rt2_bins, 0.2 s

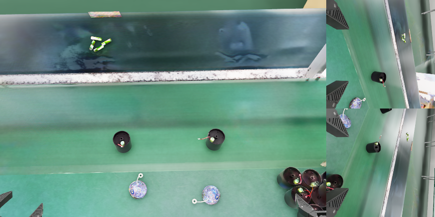R 269 -449 273, 75 32 -57, 39 -92 -1, 108. L 265 457 255, 76 -27 -59, -36 -93 -3, 108. Camera 59 23 1210, 48 -1 -88, -3 -100 0

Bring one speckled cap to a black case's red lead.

0 128 130 126 127 129 131 0 129 124 127 129 126 126 0
